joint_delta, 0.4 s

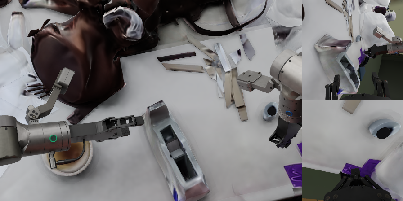R joints 92 44 -130 -97 137 63 -39, 295 -263 52, -26 -16 -95, 52 -85 0, 0. L joints -27 57 52 -93 -121 50 -6, 365 78 131, 11 -90 -43, -4 -43 90, 68. Camera 123 75 883, 36 -6 -93, -16 -99 0

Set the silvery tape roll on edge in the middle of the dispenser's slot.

R501473518527405553576550 L500500500500500500500499
